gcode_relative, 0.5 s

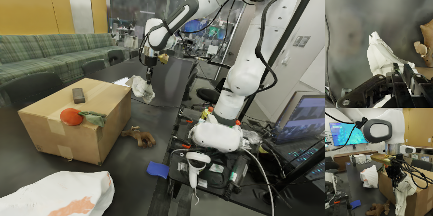R 472 -123 348, -2 -1 -100, -19 98 0, 13. Camera 205 647 678, 16 -83 -53, -95 -28 16

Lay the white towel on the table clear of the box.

G91 G1 X-27.5 Y-19.1 Z-65.2 A0.3 B0.1 C-4.8 S0.0
